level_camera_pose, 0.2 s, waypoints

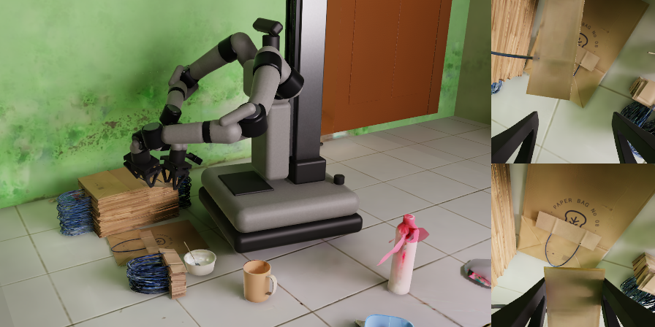R -260 698 1700, -23 97 -3, 71 15 -68, 44. L -326 628 1570, -1 93 37, 77 25 -59, 64. Base. Camera 921, 0 34 94, 100 0 0
R435675675477597497571515432044 L419657643499593537577525441064 B500500500

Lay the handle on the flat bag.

R436676674479598499565513425039 L422661637496591540583526450065
